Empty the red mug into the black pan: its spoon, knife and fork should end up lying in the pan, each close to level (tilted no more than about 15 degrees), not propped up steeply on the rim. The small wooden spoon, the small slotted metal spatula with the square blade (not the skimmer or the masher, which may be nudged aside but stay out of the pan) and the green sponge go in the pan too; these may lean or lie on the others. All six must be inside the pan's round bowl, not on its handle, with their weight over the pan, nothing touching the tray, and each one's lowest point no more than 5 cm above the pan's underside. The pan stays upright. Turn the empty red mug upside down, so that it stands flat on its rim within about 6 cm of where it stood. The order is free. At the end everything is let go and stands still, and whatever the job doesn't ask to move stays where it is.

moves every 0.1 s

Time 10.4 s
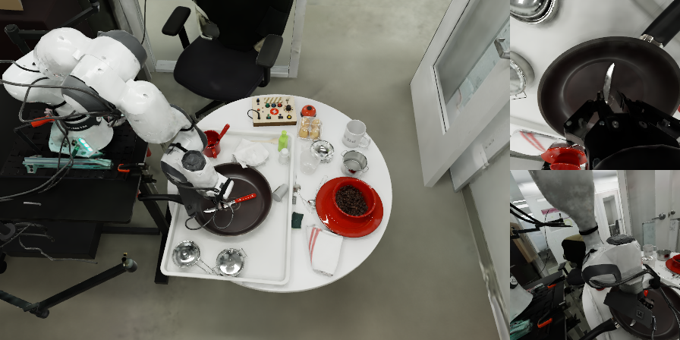C559 R467809403512599506457500590034e414646411

R485418538490477519500
R480418552489477519500
R474429564489477519500
R470440569489477519500
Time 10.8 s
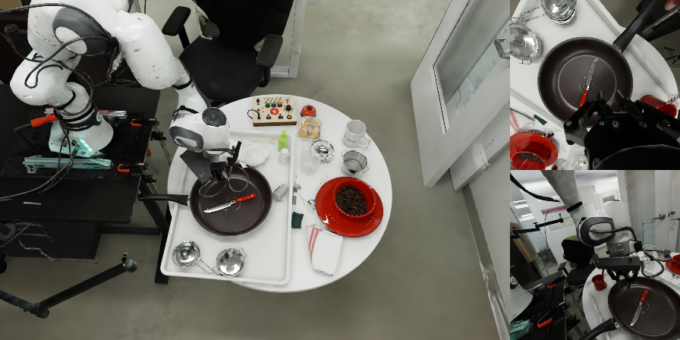C559 R465786419491599496436497577034e410627435

R468457573490477519516
R469470574490476519516
R472486569491478517514
R476497564492480515505
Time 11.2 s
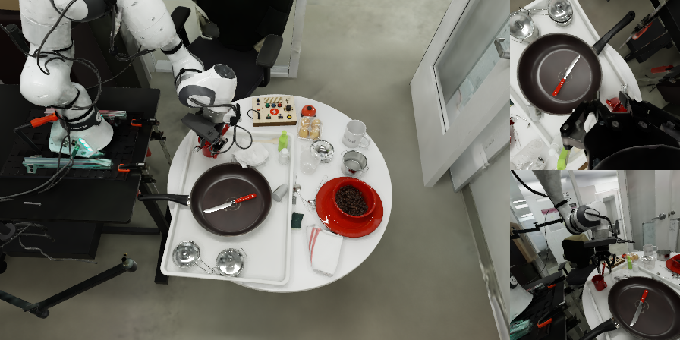C559 R456776443475595481420491560050e404619451

R482505554494484513500
R488508545495486511500
R495510532497490508500
R499512523498493506500
